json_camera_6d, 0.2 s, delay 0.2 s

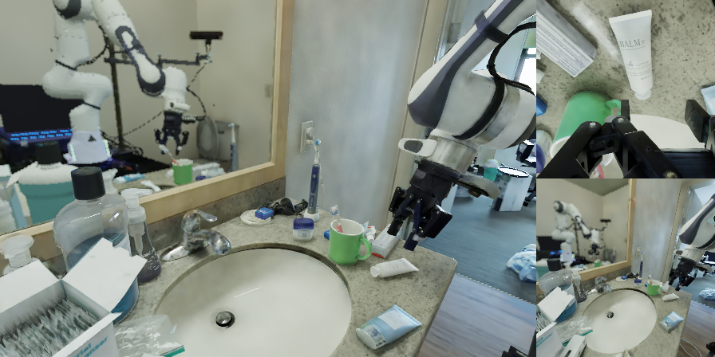R 283 128 608, -35 90 24, 16 31 -94, 56. Camera 411, 4 -94 -33
{"arm": {"position": [0.283, 0.128, 0.608], "rotation": [0.921, 0.292, 0.258, 0.164, 0.312, -0.936], "gripper": 0.056}}

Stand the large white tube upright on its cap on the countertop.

{"arm": {"position": [0.277, 0.145, 0.621], "rotation": [0.862, 0.310, 0.402, 0.302, 0.322, -0.897], "gripper": 0.057}}
